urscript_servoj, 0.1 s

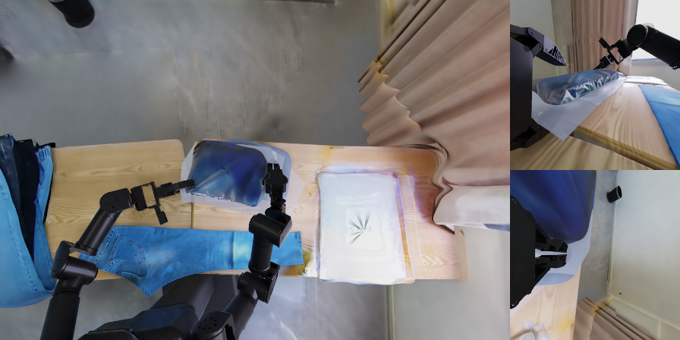R joints -13 -21 -25 -111 8 72 36, 529 -511 77, 79 -8 -61, -9 -100 1, 0. L joints -57 9 -64 -46 -54 -46 8, 501 -182 68, 13 -97 -21, -3 21 -98, 90. Camera 385 -412 1196, 12 -2 -99, -17 -99 0
servoj([-0.2287, -0.3584, -0.4330, -1.9304, 0.1466, 1.2486, 0.6361]) # right
rq_move(255) # right
servoj([-0.9943, 0.1508, -1.1234, -0.8098, -0.9474, -0.8106, 0.1346]) # left
rq_move(12) # left

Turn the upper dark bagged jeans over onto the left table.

servoj([-0.2281, -0.3578, -0.4303, -1.9285, 0.1441, 1.2535, 0.6405]) # right
servoj([-0.9965, 0.1509, -1.1292, -0.8098, -0.9438, -0.8084, 0.1365]) # left
